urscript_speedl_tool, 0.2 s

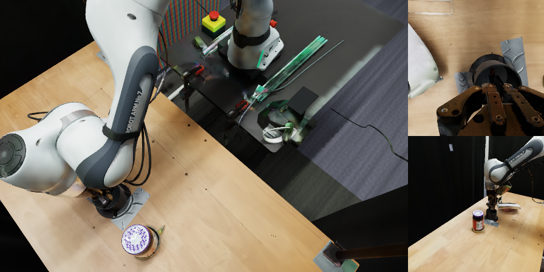R -264 716 188, 11 99 10, 68 0 -73, 7. Camera 785, 1 89 45, 100 -1 0

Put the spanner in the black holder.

speedl(in_tool([-0.008, 0.000, 0.050, 0.00, 0.00, 0.00]), a=5)
rq_move(255)
